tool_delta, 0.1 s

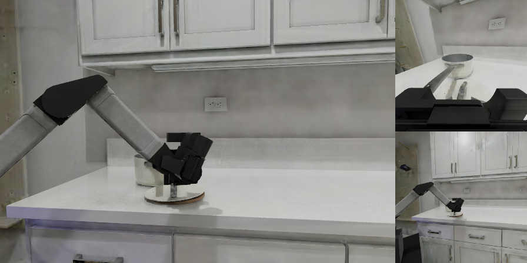R -68 197 817, -26 8 96, 97 3 26, 47. Camera 270, 0 6 100, 100 1 0

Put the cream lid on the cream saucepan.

R498501507500500499499
